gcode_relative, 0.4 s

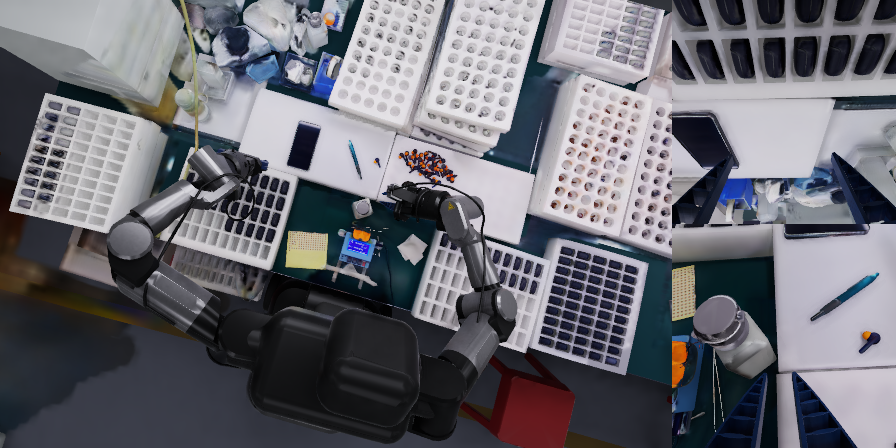R 426 -42 93, 0 67 -74, 100 -2 -2, 23. L 428 399 140, 34 0 -94, 0 100 0, 89. Camera 245 76 1287, 5 1 -100, 27 -96 1

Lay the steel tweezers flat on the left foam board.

T1 G91 G1 X-56.3 Y-16.2 Z-31.7 A1.8 B-1.2 C13.8 S23.5
T2 G91 G1 X0.0 Y0.0 Z0.0 A0.0 B0.0 C0.0 S89.4
